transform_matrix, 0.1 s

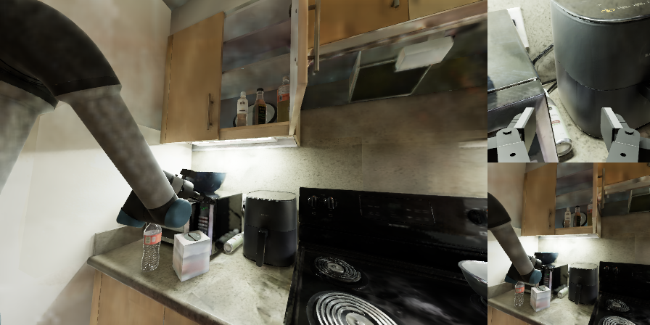R 564 42 280, 84 -36 -40, -42 -90 -7, 52. Camera -22 -349 400, 93 37 8, 36 -93 4
matrix: 0.334 -0.424 0.842 0.564 -0.232 -0.903 -0.362 0.042 0.913 -0.074 -0.400 0.280; gripper: 0.052

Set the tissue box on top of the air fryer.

matrix: 0.394 -0.482 0.783 0.491 -0.236 -0.876 -0.420 0.052 0.888 -0.019 -0.459 0.198
